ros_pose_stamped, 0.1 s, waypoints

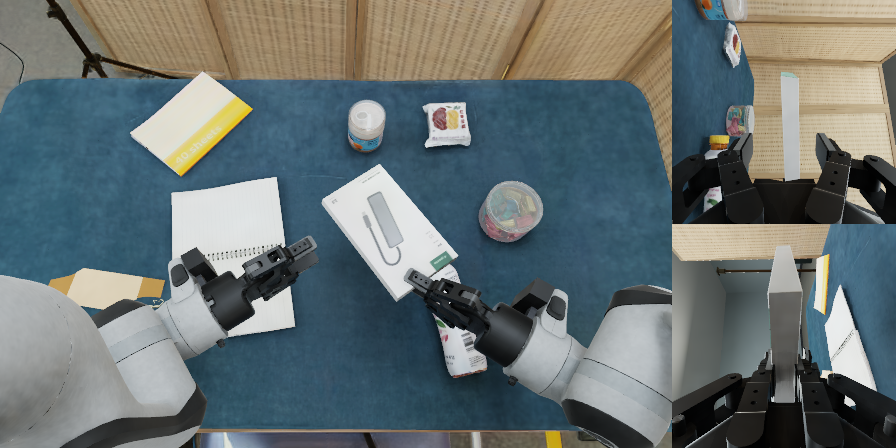R 407 -113 183, 49 87 -5, -5 -3 -100, 14. L 444 49 171, 60 -80 0, 0 0 100, 56. Camera 234 -14 824, 37 3 -93, 7 -100 -1
right_pose: {position: {x: 0.4071, y: -0.1132, z: 0.1833}, orientation: {x: -0.697, y: 0.192, z: -0.165, w: 0.671}}
right_gripper: {position: 0.0142}
left_pose: {position: {x: 0.4438, y: 0.0493, z: 0.1705}, orientation: {x: 0.672, y: 0.223, z: 0.222, w: 0.671}}
left_gripper: {position: 0.0565}

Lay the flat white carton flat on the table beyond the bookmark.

right_pose: {position: {x: 0.4216, y: -0.0908, z: 0.1735}, orientation: {x: -0.692, y: 0.179, z: -0.176, w: 0.677}}
right_gripper: {position: 0.0000}
left_pose: {position: {x: 0.4440, y: 0.0492, z: 0.1704}, orientation: {x: 0.675, y: 0.219, z: 0.222, w: 0.669}}
